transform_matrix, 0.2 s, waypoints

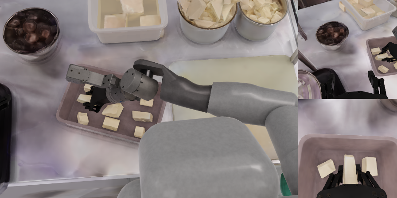R 416 236 46, 22 61 -76, 96 -26 7, 27. L 360 439 233, 76 -31 -57, -37 -93 1, 72. Camera -32 81 1051, 40 -2 -92, -6 -100 0
right matrix: 0.152 0.963 0.221 0.416 0.751 -0.258 0.607 0.236 0.642 0.074 -0.763 0.046; gripper: 0.027
left matrix: 0.537 -0.372 0.757 0.360 -0.202 -0.928 -0.312 0.439 0.819 0.015 -0.574 0.233; gripper: 0.072

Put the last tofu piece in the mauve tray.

right matrix: 0.152 0.964 0.217 0.414 0.752 -0.256 0.608 0.236 0.642 0.071 -0.764 0.033; gripper: 0.025
